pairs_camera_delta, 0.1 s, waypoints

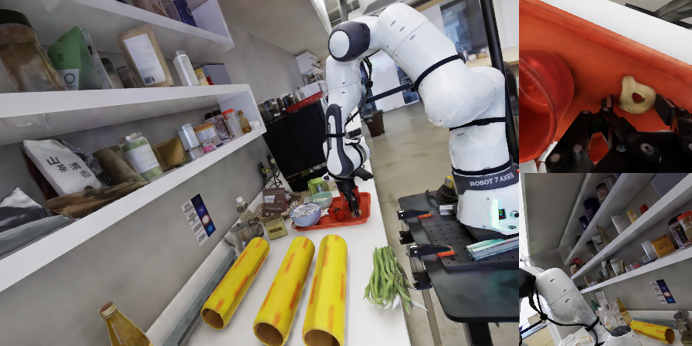R 411 171 1082, 36 91 22, -4 25 -97, 58. Camera 543, -37 -91 -20

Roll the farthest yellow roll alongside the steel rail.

position x=-8 y=-25 z=-9 rotation rx=-0.4 ry=+0.2 rz=-0.1 grip=-1
